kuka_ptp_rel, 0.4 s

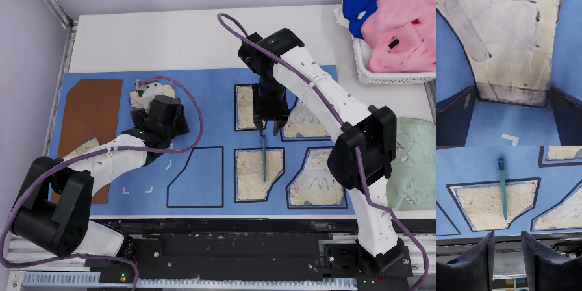R joints 34 130 124 -89 -2 34, 309 -64 105, -12 -1 -99, 0 -100 1, 28. L joints -23 93 43 -2 -27 -30, 355 226 21, 67 21 -72, 30 -96 0, 80. Camera 4 6 849, 33 7 -94, 3 -100 -7

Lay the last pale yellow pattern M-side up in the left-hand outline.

R: PTP_REL {A1 -2.96, A2 -3.68, A3 -1.82, A4 2.71, A5 -3.94, A6 -4.56}
R: GRIP(66.1)
L: PTP_REL {A1 0.05, A2 -3.33, A3 1.03, A4 1.00, A5 -1.17, A6 -0.32}
L: GRIP(73.1)
